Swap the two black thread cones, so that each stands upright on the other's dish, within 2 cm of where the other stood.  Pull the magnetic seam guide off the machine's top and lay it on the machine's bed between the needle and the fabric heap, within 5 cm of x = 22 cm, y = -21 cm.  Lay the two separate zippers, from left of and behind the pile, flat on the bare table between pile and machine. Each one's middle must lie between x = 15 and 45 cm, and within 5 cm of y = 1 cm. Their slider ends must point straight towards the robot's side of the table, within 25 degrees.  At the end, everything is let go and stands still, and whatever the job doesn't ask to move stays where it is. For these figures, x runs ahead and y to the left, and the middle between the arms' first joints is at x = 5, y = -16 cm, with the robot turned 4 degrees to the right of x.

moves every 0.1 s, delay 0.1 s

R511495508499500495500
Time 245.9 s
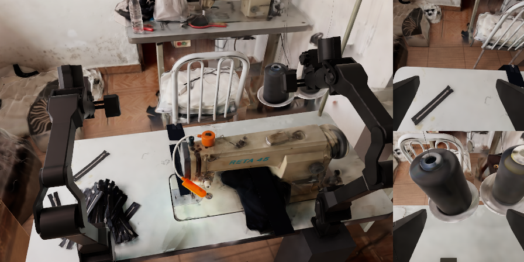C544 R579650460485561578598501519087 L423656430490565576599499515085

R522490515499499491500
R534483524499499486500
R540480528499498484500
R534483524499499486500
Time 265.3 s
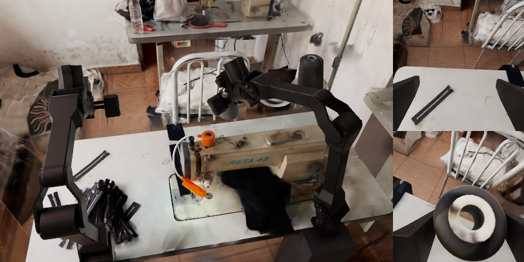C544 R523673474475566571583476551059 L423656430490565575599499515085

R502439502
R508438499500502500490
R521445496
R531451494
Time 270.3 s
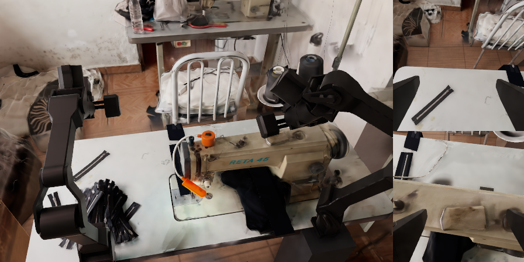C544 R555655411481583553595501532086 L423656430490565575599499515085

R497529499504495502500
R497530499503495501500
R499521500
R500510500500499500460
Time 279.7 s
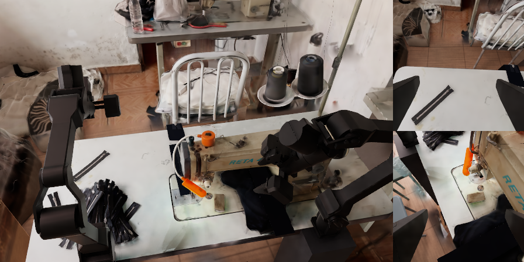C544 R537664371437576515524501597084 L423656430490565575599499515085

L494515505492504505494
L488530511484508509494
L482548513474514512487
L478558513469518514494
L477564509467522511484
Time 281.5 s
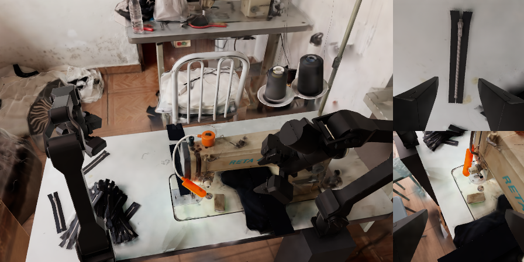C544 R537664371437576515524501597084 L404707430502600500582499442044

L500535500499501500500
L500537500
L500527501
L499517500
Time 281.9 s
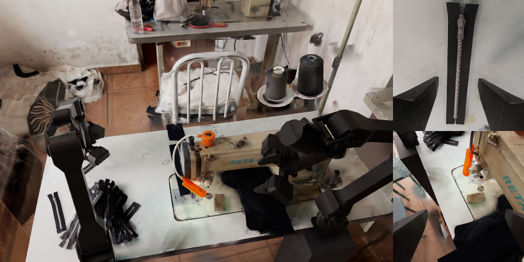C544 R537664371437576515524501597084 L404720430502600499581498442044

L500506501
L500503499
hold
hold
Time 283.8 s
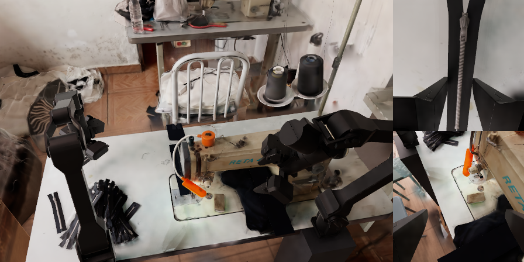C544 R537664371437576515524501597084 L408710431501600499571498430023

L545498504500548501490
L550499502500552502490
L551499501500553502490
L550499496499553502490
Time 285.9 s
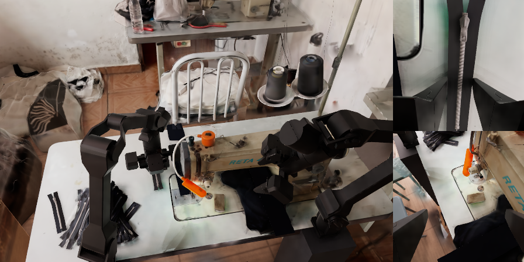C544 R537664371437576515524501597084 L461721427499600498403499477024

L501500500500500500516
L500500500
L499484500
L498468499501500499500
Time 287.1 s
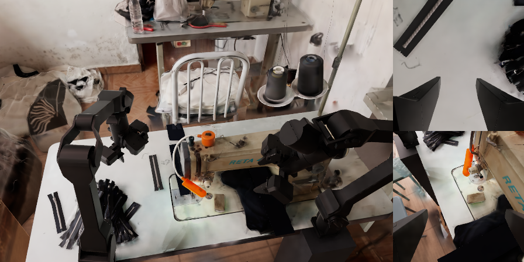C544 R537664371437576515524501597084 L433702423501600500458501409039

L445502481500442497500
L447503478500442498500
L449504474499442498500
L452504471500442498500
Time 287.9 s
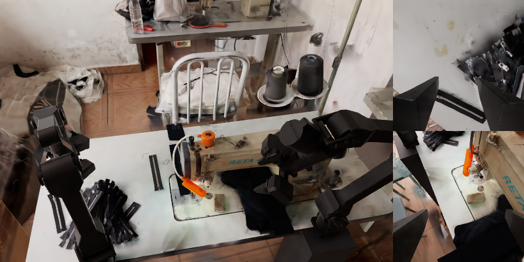C544 R537664371437576515524501597084 L398704400501600500593499462043

L470504460501443498500
L473504459501444498500
L482503468500457499500
L488502476500469499500
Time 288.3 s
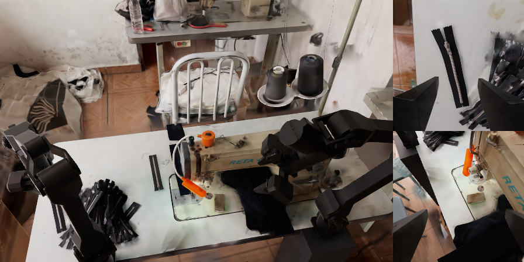C544 R537664371437576515524501597084 L389705386501600501593499536043

L496502489500485500500
L498501496500494500500
hold
hold
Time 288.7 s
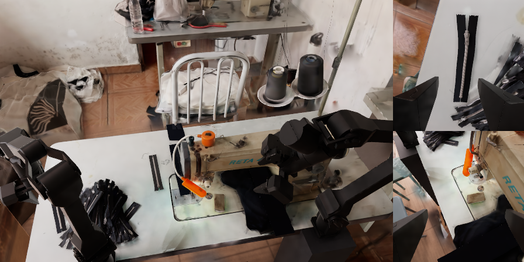C544 R537664371437576515524501597084 L388705384500600501588499547043

hold
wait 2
L503514501
L506527502500501500500
L508537503
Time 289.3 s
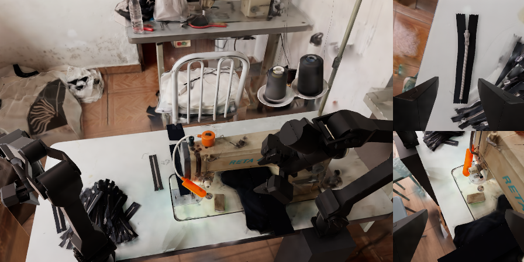C544 R537664371437576515524501597084 L389710384500600501589499546043

L508539503500501500500
L505529502
L502518501
L500508501
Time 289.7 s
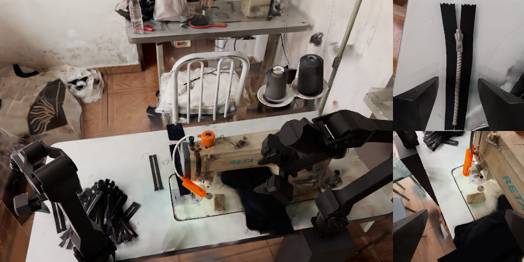C544 R537664371437576515524501597084 L391721385500600501589499545043

L502503499
hold
hold
L500501500500500499460
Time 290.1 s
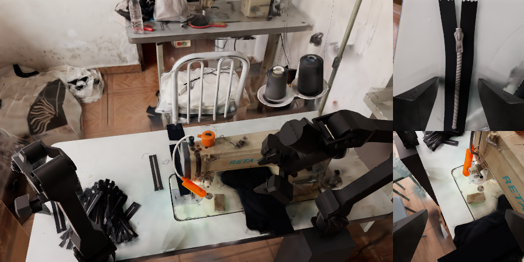C544 R537664371437576515524501597084 L391722385500600501589499546043

L500501500500500499460
L500487500500500500470
L501474499500501500475
L500470499501500500475
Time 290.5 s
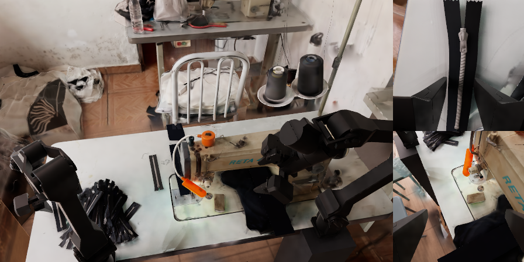C544 R537664371437576515524501597084 L391717385500600501589499546025

L501474499500500500475
L500485500
L500494500
hold
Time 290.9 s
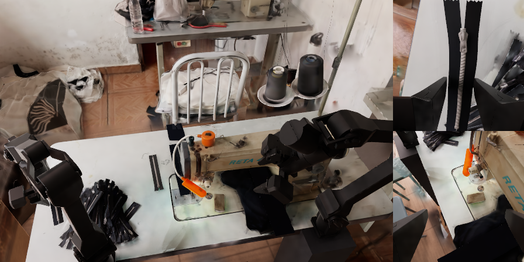C544 R537664371437576515524501597084 L391711385501600501589499545025

hold
L505491512500513500490
L510482523500526500490
L517480532500539501490
L521482532499545501490
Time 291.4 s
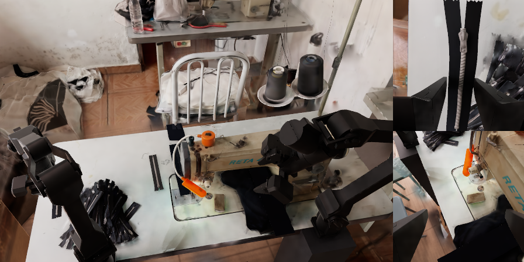C544 R537664371437576515524501597084 L394705391501600501599499517025

L524489531499549501490
L526495527499551501490
L530500525499554501490
L531501524499555501490
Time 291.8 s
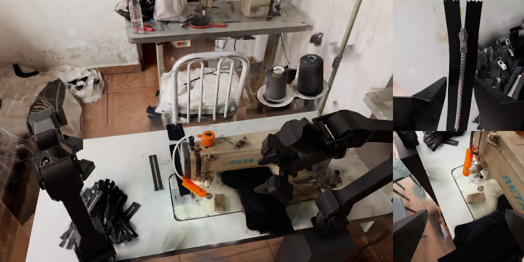C544 R537664371437576515524501597084 L403703402501600500585499448025

L533500523500556501490
L535500522500556501490
L537501520499556502490
L538501518499556502490
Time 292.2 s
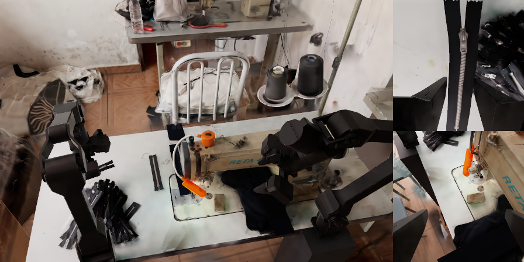C544 R537664371437576515524501597084 L415703411501600499524498403025

L539500515500557502490
L541500514500557501490
L541501511500555501490
L540501509500553501490
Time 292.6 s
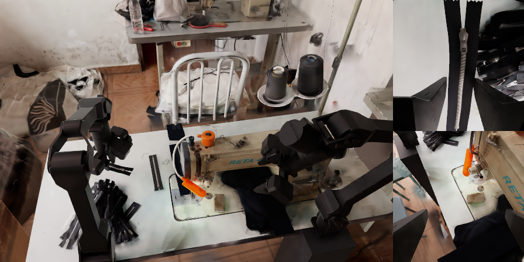C544 R537664371437576515524501597084 L430703417500600498448498414025

L535503505500545502490
L530505505500537501490
L525514505500531501490
L523522505500528501490
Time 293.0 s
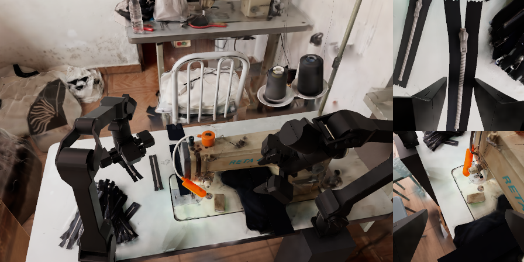C544 R537664371437576515524501597084 L443706421499600498411499455025

L518532506500521501490
L513538506500514500490
L506531504500507500490
L503521502500503500490
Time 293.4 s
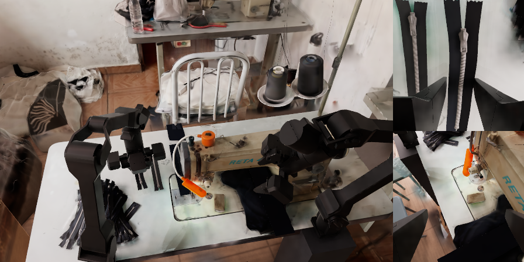C544 R537664371437576515524501597084 L449719424499600499403499476025

L501509501
L500503501
hold
hold
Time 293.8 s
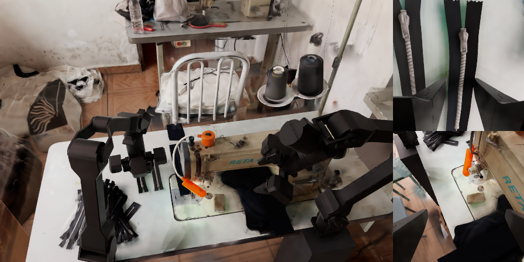C544 R537664371437576515524501597084 L449721423499600499403499477025

hold
L500500500500500500515
L500500499499500500515
L500500500499500500514
hold
L499486500501500500500
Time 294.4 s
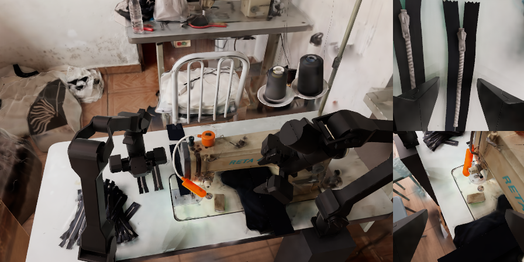C544 R537664371437576515524501597084 L449721423499600498403499477039

L499473499
L497456499503500500506
L495446498503500499506
L492442494504500499519
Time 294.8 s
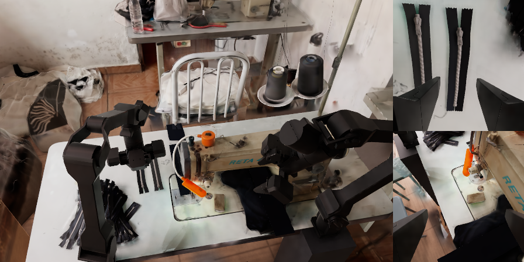C544 R537664371437576515524501597084 L448706424500600501403500477044

L490444491504500499515
L489451490505500499524
L490456491505500499514
L492466492504500500519
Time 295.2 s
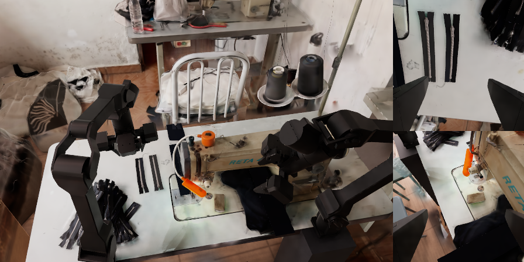C544 R537664371437576515524501597084 L444686421501600508403503476078

L493472494503500500507
L497485497501500500506
L499494499
hold
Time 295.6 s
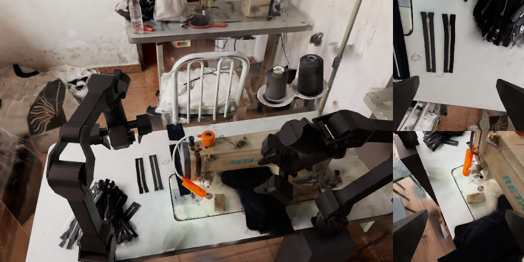C544 R537664371437576515524501597084 L442679419501599510403503477086

hold
hold
hold
hold
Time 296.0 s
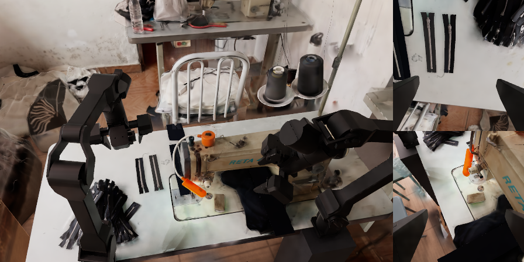C544 R537664371437576515524501597084 L442679419501599510403503477086

hold
hold
hold
hold
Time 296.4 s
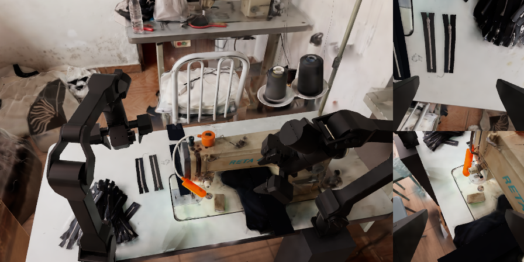C544 R537664371437576515524501597084 L442679419501600510403503477086

hold
hold
hold
hold
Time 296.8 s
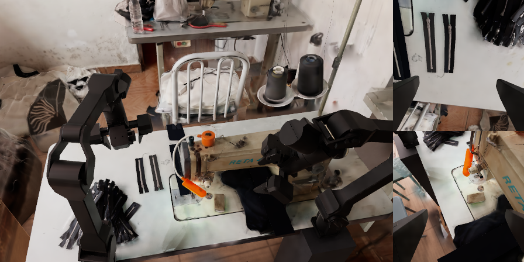C544 R537664371437576515524501597084 L442679419501600510403503477086

done
